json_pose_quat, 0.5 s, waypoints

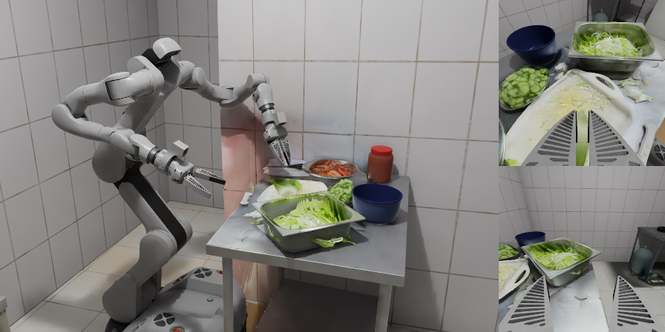R 341 -268 184, 94 -1 -35, -1 -100 1, 119. L 479 158 154, 46 -43 -78, -68 -73 0, 20. Camera 972 -1673 828, -32 88 -34, 94 34 0
{"right": {"position": [0.341, -0.268, 0.184], "rotation": [0.008, 0.822, -0.002, 0.569], "gripper": 0.119}, "left": {"position": [0.479, 0.158, 0.154], "rotation": [0.120, 0.877, -0.346, 0.311], "gripper": 0.020}}

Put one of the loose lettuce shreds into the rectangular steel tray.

{"left": {"position": [0.537, 0.143, 0.160], "rotation": [0.058, 0.872, -0.449, 0.185], "gripper": 0.019}}
